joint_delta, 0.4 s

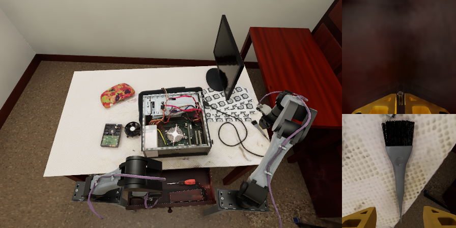R joints -28 145 108 -54 0 -56, 410 -529 72, -1 1 -100, 48 -88 -1, 38. L joints -85 136 24 24 -9 -75, 43 130 -44, 17 -2 -99, -16 -99 -1, 3. Camera -110 -12 1003, 52 3 -85, 5 -100 0

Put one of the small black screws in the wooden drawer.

R501532491541501498501 L500495500491500500515
